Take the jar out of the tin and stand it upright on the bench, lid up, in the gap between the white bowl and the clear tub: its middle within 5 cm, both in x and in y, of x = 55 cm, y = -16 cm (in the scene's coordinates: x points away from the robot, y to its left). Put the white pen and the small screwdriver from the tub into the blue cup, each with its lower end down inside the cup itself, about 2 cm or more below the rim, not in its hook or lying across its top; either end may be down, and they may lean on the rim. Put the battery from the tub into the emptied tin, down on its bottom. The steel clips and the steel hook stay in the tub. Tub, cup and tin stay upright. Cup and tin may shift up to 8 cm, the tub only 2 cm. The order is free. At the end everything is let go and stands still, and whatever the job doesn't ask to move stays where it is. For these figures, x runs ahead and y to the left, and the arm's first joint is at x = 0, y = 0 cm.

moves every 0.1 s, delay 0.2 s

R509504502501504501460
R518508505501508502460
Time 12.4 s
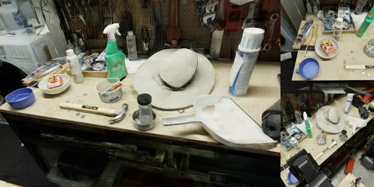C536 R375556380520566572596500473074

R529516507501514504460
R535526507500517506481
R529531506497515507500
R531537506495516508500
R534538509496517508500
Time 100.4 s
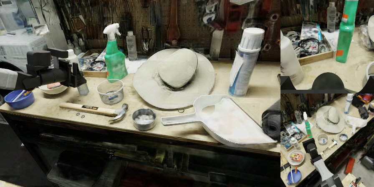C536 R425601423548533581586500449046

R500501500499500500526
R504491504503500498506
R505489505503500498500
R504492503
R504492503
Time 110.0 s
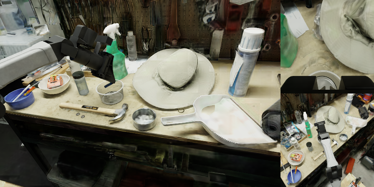C536 R464592408560565547570487430008

R516452468510507493492
R521461459509509496492
R524473458508510498492
R523482463508509499492
R520488467507508500492
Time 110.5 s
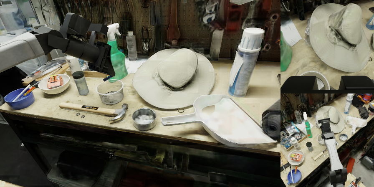C536 R469584398565560546564487425008

R513486478507505500492
R514482478508506499492
R515481476509506498492
R518483470508507499492
R516480476508506498492
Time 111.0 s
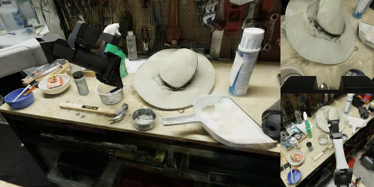C536 R477590383566564538557491418008

R516480476508507498492
R513483480507506498492
R512485482507505499492
R512484483506505498492
R511484485506504498492
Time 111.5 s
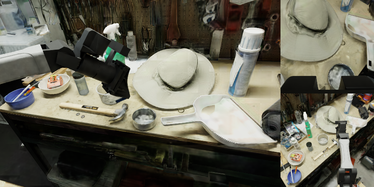C536 R483592371567566534550494413008

R508483493506503497492
R507484496506502497492
R507485497506502497492
R507486496505503497492
R508487494505503498492
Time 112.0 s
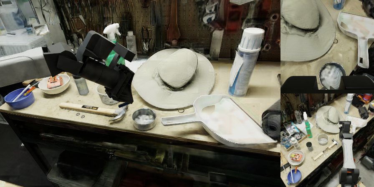C536 R485592366567567532547495412008

R509488494505503498492
R509488494505503497492
R510487497505503497492
R508487500505502497492
R507487502505502496492
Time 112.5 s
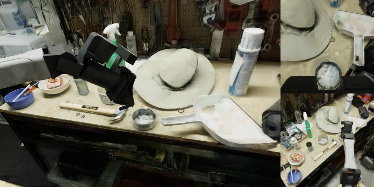C536 R487593362567567531545496411008

R508486504505501496492
R507486504505501496492
R507486503505501496492
R507487503504501496492
R505489501503501497492
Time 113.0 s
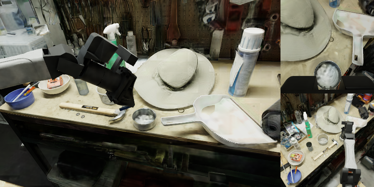C536 R487592363568567532544498410008

R504490501502501498492
R502492502
R501496501
R499503500
R499504500
